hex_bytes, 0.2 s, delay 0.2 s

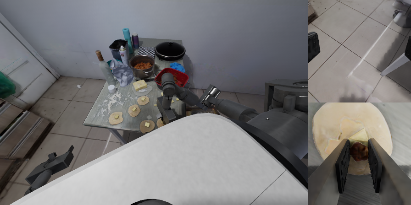R 68 677 321, 0 100 -1, -38 1 92, 19. L -585 738 129, -34 65 68, 89 0 46, 94. Base. Head -27 55. Camera 715, 0 82 57, 100 0 0

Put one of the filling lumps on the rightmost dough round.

8027FF804800800800A4C80080080080080080000E800800800800800
